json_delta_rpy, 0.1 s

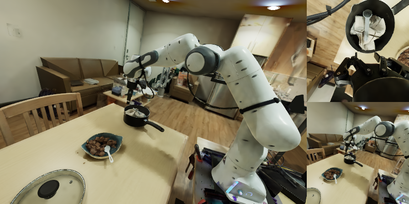R 700 -250 149, 6 1 -100, -42 91 -1, 67. Camera 295 514 554, 25 -89 -39, -92 -34 20

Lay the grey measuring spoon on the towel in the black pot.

{"arm": {"position": {"x": -3.1, "y": -1.5, "z": 7.0}, "rotation": {"roll": -0.2, "pitch": 0.2, "yaw": -0.2}, "grip": 1.00}}
